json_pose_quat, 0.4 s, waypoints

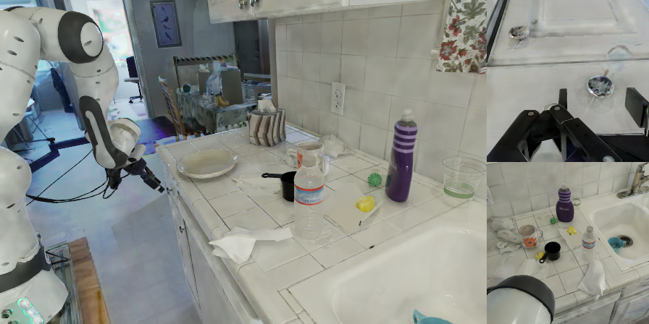R 422 418 -98, 53 -2 -85, 11 99 4, 61. Camera 165 -685 460, 46 79 -41, 84 -54 -8
{"arm": {"position": [0.422, 0.418, -0.098], "rotation": [0.276, 0.060, 0.959, 0.006], "gripper": 0.061}}

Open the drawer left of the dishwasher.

{"arm": {"position": [0.456, 0.427, -0.136], "rotation": [0.293, 0.065, 0.954, 0.009]}}
